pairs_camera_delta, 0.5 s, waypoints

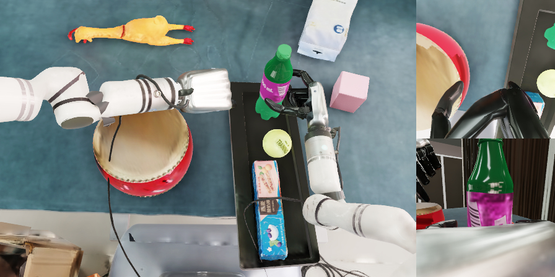R 158 -116 885, -84 -54 4, 51 -77 39, 81, tips -21 77 134, -30 146 143, -31 76 88, -43 82 70, -59 83 58. L -4 -70 824, -1 44 90, 99 -12 7, 60, tips 28 85 126, 48 135 141, 41 79 87, 54 83 72, 65 79 56. Camera 863, 0 -45 -89

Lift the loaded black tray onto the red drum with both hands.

R: position x=+45 y=+21 z=-13 rotation rx=-0.1 ry=+0.6 rz=+0.1 grip=+7 thumb thumb_x=+0 thumb_y=+1 thumb_z=+0 index index_x=+0 index_y=-1 index_z=+0 | L: position x=+0 y=+0 z=+0 grip=-2 thumb thumb_x=+0 thumb_y=+0 thumb_z=+0 index index_x=+0 index_y=+0 index_z=+0
